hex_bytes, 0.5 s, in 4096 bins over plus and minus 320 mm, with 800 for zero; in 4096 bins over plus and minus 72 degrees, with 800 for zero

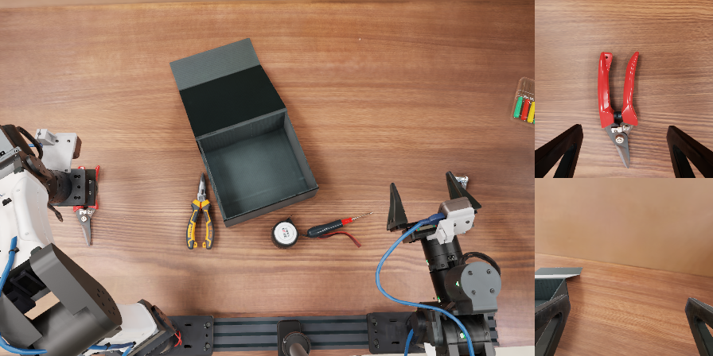R 270 733 214, -19 -2 98, 98 -6 19, 95. L -361 854 239, 0 97 25, 100 0 2, 70. Camera 935, 1 96 29, 100 -1 0

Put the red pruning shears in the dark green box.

8008008008008008000007A47BB8F88057F67D945C
